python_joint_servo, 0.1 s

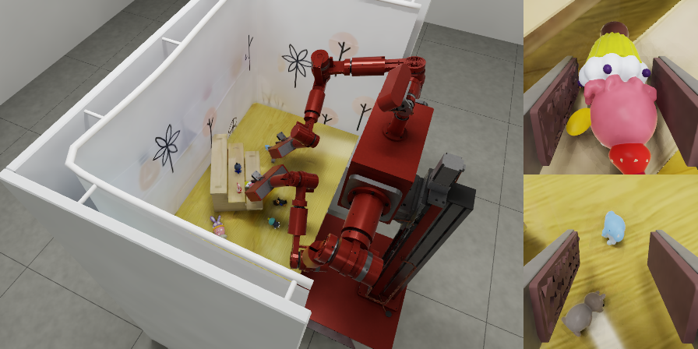R joints -11 104 -19 -81 45 99 127, 434 -168 63, 63 -30 -72, -43 -90 0, 37. L joints -100 -106 159 -105 29 96 -44, 436 66 68, 63 -18 -75, -27 -96 0, 39. Camera 35 825 1302, 25 -54 -80, -91 -42 0
right.servo_j([-0.199, 1.817, -0.333, -1.422, 0.792, 1.728, 2.219])
right.gripper.move(0.037)
left.servo_j([-1.744, -1.844, 2.767, -1.840, 0.502, 1.676, -0.769])
left.gripper.move(0.039)

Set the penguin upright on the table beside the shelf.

right.gripper.move(0.035)
left.gripper.move(0.034)
